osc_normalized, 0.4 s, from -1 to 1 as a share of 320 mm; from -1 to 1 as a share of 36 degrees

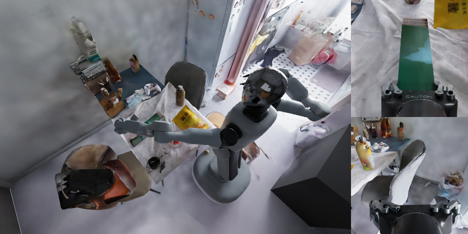R 300 -448 219, 76 31 -57, 38 -93 1, 101. L 539 439 52, 5 -52 -85, -99 -10 0, 72. Camera -98 659 1201, 41 -35 -84, -65 -76 0

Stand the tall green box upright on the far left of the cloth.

[0.000, 0.000, 0.000, 0.000, 0.000, 0.000, -1.00, -0.002, 0.000, 0.060, -0.003, -0.002, 0.000, 0.37]
